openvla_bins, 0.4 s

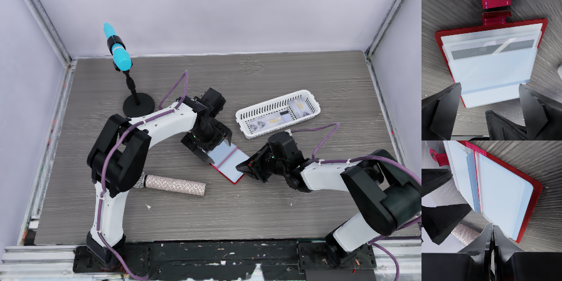R 93 79 1013, -54 -9 84, 52 75 41, 0. L 23 33 1041, 19 36 91, 66 -74 15, 71. Camera 960, -2 -49 -87

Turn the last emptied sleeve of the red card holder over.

119 128 137 127 127 127 0 128 125 123 127 127 128 228
